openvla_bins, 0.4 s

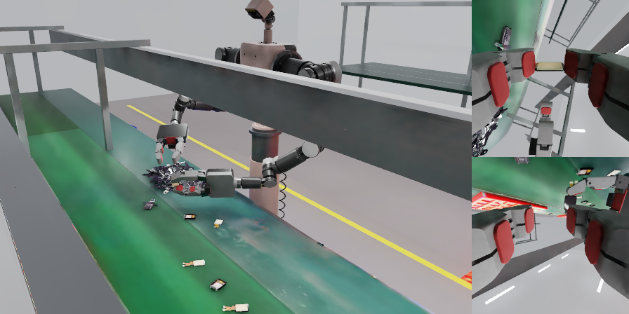R -319 15 1918, -2 64 -77, 99 -6 -8, 56. L -269 117 1798, -100 2 6, -6 -74 -67, 39. Base. Camera 855, 0 -94 -34

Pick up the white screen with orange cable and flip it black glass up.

132 130 114 126 129 122 133 125 128 131 161 126 125 93 128 128 128
